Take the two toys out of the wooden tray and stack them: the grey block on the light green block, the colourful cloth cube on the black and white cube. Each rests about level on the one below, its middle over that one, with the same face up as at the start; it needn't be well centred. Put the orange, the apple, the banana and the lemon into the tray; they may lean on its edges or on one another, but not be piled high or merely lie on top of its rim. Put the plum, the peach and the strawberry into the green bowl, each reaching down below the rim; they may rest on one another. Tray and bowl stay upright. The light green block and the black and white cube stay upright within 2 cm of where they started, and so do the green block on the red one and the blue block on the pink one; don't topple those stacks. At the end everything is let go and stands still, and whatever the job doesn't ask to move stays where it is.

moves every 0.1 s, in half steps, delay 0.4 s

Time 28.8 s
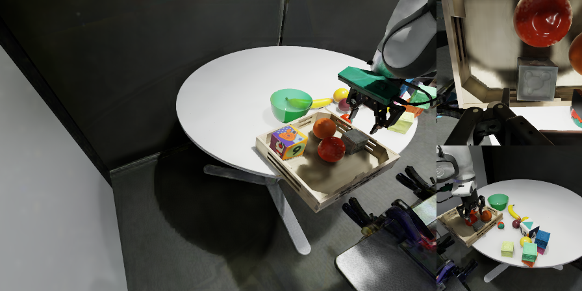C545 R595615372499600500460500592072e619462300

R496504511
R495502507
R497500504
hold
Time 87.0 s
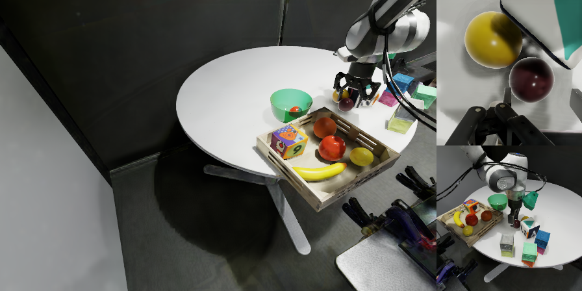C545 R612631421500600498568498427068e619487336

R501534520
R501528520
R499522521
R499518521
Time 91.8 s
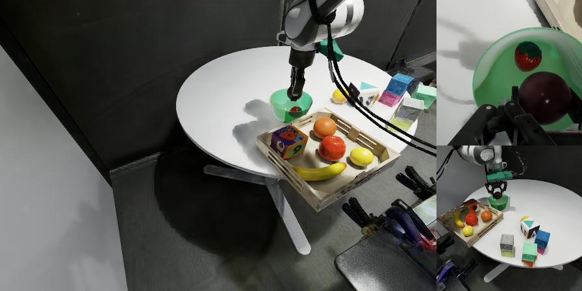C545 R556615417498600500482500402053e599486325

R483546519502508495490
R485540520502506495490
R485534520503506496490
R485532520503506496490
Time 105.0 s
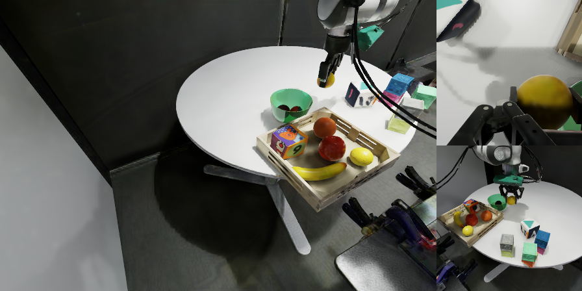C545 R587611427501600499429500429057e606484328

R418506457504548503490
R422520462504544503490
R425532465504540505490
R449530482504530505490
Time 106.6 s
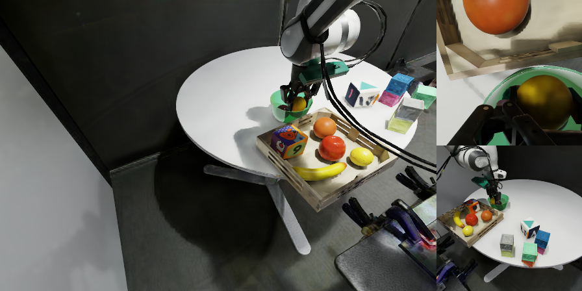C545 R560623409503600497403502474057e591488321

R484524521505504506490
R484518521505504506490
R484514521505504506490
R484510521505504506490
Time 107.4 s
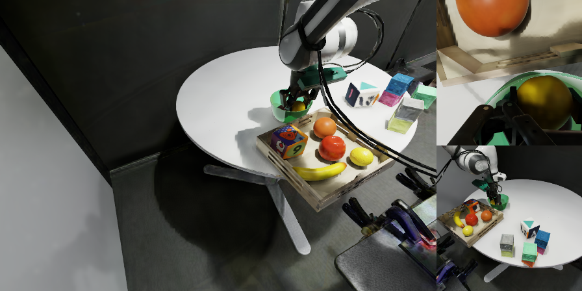C545 R560627409503600497403502475057e590490322

R497504508501500502514
R499500503500500500508
hold
hold
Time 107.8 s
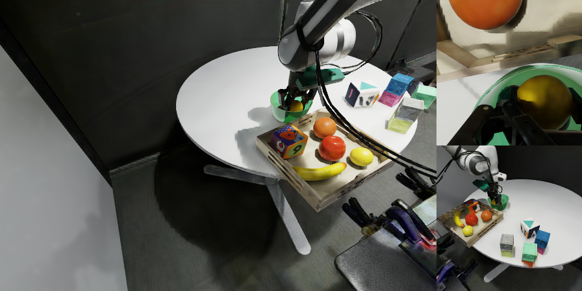C545 R558627411501600499403500476060e590490323

hold
R501498497
R501498497
R501498497
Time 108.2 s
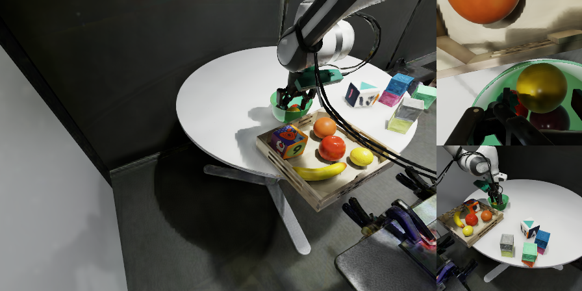C545 R558628412500600500403500477070e590491323

R501498497
R501498497
R501498497
R501498497
R501498497
R501478497
R501456497
R498422486
R498394472500496500500
R493398448499494498500
R491412425501494497500
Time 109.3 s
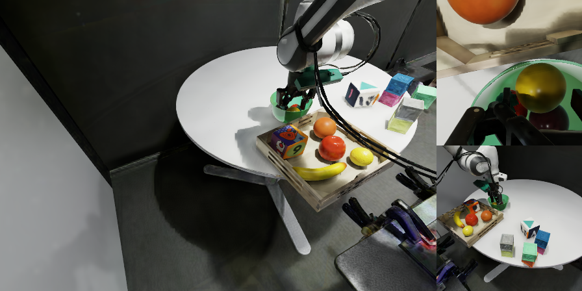C545 R557627412500600499403500477070e590491323

R490440405501494497506
R492462395501494497506
R493478393501492497514
R493484397503492496508
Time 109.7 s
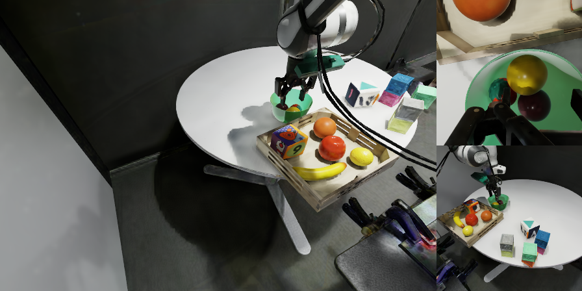C545 R554616410499600499404499473070e592485319

R493490401504492498510
R491492407506492499500
R498494430506496499500
R498494436504496500500
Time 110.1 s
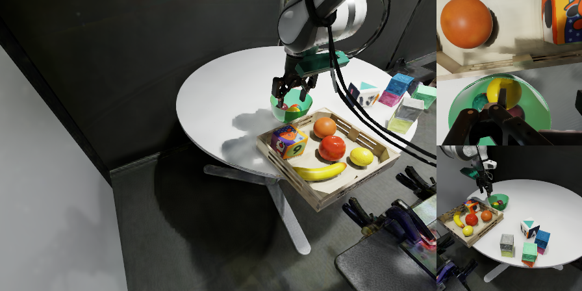C545 R549610397500600497405499468082e594478311

R497496444
R497496448505498502500
R498496454505500502500
R498496459505500502500
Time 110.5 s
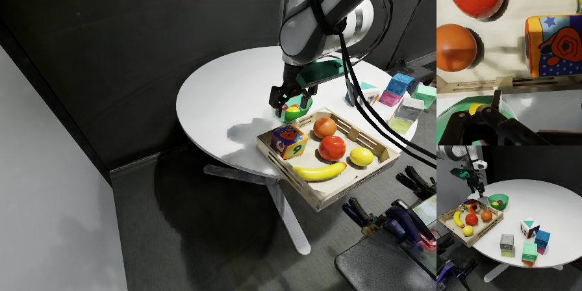C545 R546611385501600497407500463089e595474306

R501494464505500502500
R501494469505500502500
R501494471507502501500
R502494472507502501500
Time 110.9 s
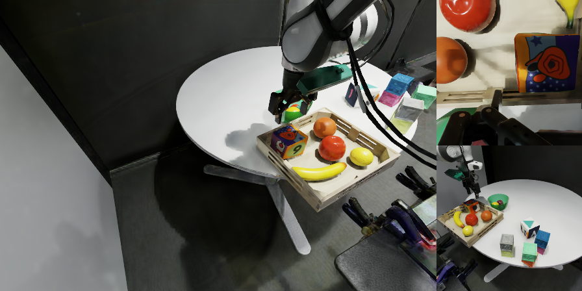C545 R545611379501600497408500461089e596473304

R500494471505502502500
R500494473
R504494480
R505494487
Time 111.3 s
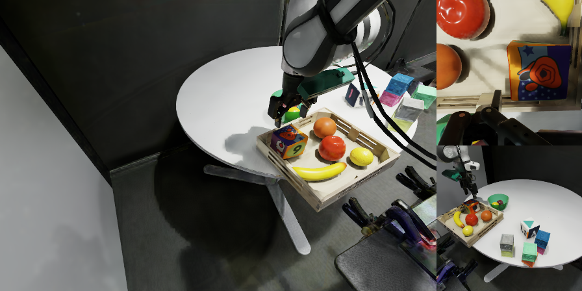C545 R544611376501600497409500459089e596472302

R506492490505502502500
R506492490505502502500
R506492490505502502500
R506494490505504502500
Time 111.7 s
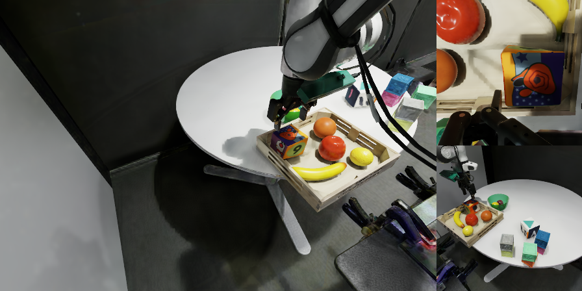C545 R543611373501600497409500459089e596471301

R505494491
R503496492
R503496496
hold
hold
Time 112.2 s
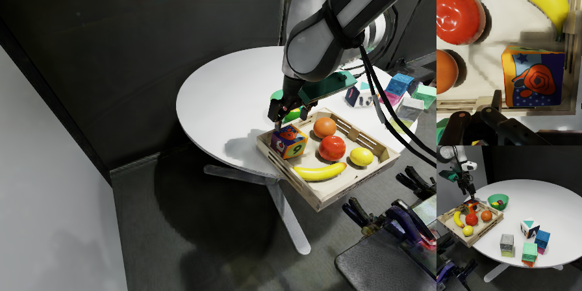C545 R543611373500600499409500460089e597471301

R499502503
R499502503
R499502503
R499502503
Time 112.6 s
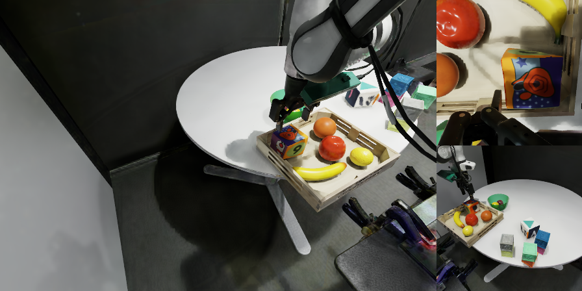C545 R544610371500600500408500460089e598470300

R499502503
R499502503
R499502503
R500518509499496498500
R502534513499492498500
R502556513499492498500
R500570513500492500500
R497568512500494500500
R493562512
R490552511
R488544512
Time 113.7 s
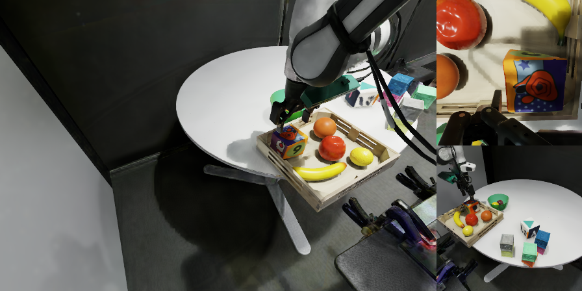C545 R545615372501600500409501459089e596471301

R490538511
R490530511
R489528510
R489526510
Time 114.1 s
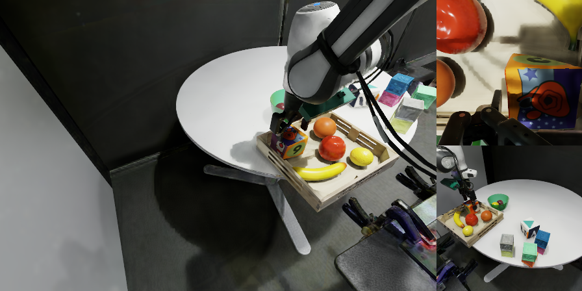C545 R545622372502600501409502459089e593475304

R489528510
R491530509
R491524509
R492520511
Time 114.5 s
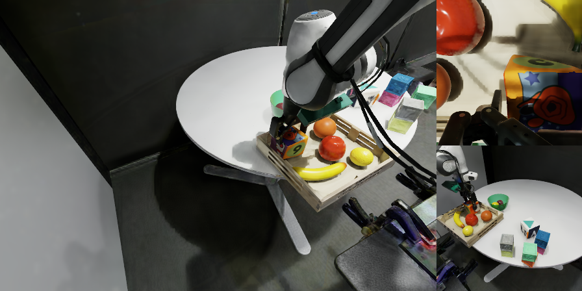C545 R545625372502600501409502458089e591477305

R491514509
R491510509
R491510509
R493510508
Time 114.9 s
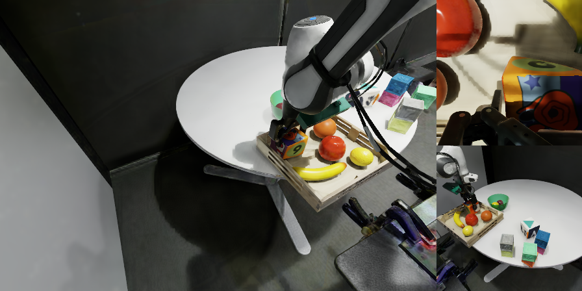C545 R545627372502600501409502458089e590478306

R495508507497496504460
R496506506499498503460
R497504504500498500460
R498500501500500500460
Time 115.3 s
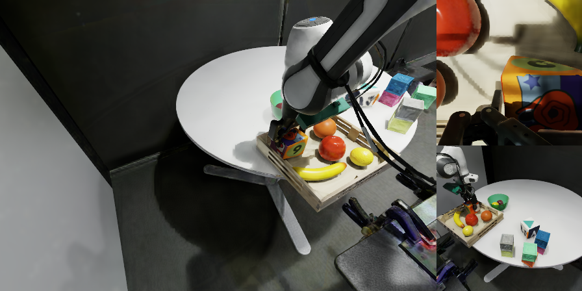C545 R544628372501600500409501458089e590478306

R499500498500500500460
R499500498500500500460
R501500497500500500460
R502476499
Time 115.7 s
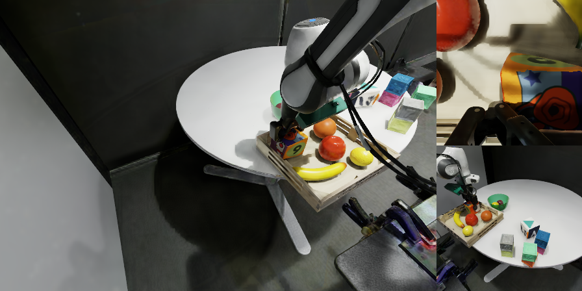C545 R544629373500600500410500457070e589479307

R502452499
R518412509
R535376517499504498490
R559370525498506496490
R575376526496508497490
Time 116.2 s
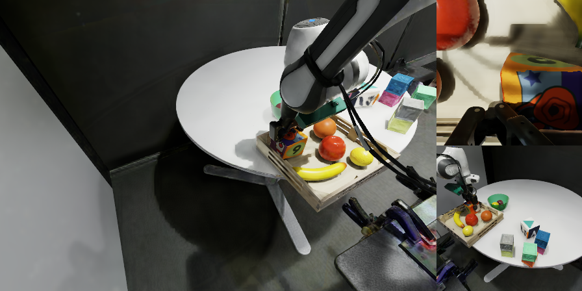C545 R544628373500600500410500457070e590479307

R587404525496510497490
R594428524496510497490
R599450526497508495490
R600460528497508495490
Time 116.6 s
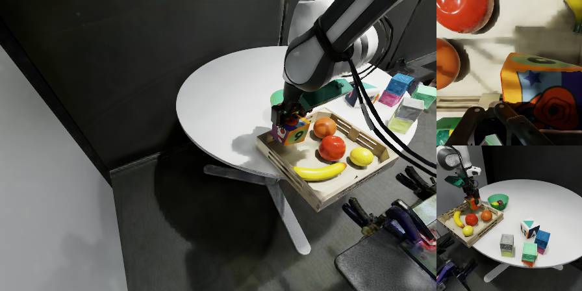C545 R546616379499600501409499458070e595474305

R601468530497506495490
R599472530496508495490
R599476530496508497490
R598478533496508497490
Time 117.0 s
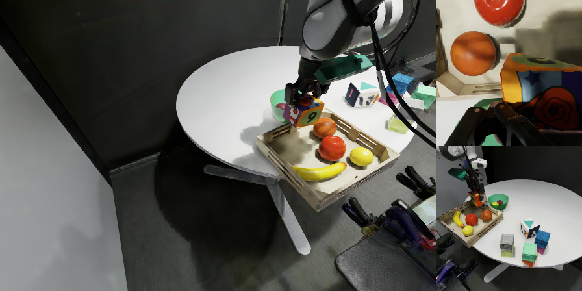C545 R558606388499600501407499463070e603469304

R594478535496508497490
R590478535495508498490
R587478538495508498490
R586478541495510498490
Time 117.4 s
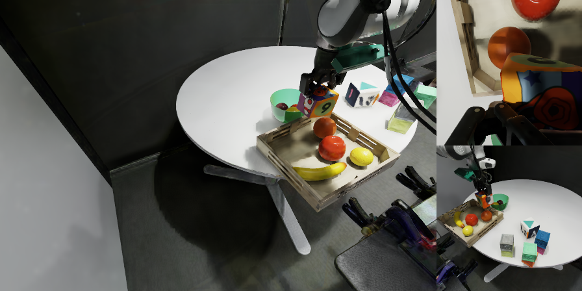C545 R569605394499600501406500467070e606468306

R585480544496510500490
R583484544496510500490
R582488547496510500490
R581492548495510498490
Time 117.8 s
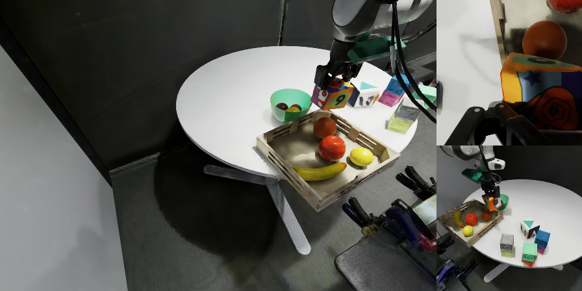C545 R582603401500600501404500471070e609468309

R581494550495510498490
R581494550495510498490
R582494552495510498490
R582494552495510498490
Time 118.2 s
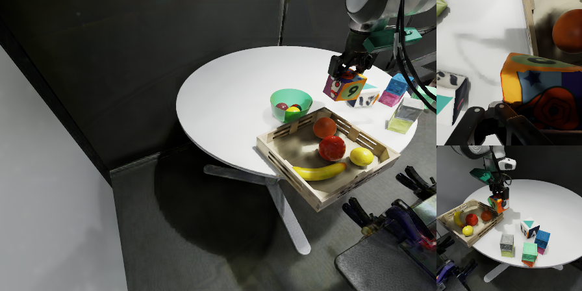C545 R595601409499600502403500476070e612469312

R583496553495510498490
R581498554496508497490
R581502554496508497490
R580506552495508498490
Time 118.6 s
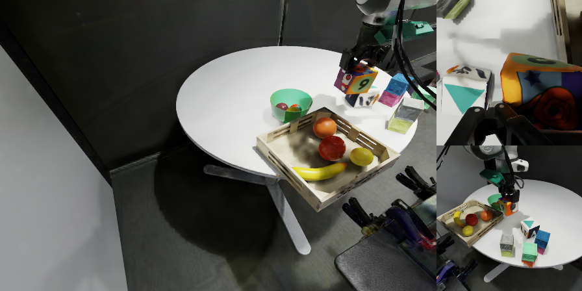C545 R606601417499600501402500481070e614471316

R557504537495506498490
R552508535495504498490
R544510532
R541512529496504500490
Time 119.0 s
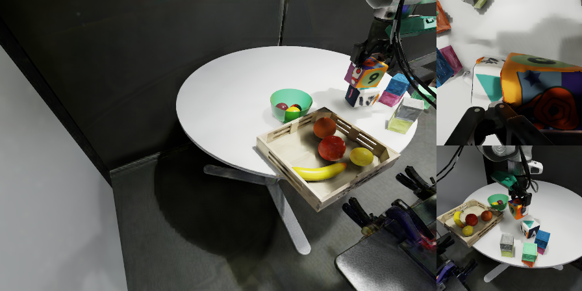C545 R620601426500600502401500486070e616475322

R536516525
R528520517
R521518512
R513516509
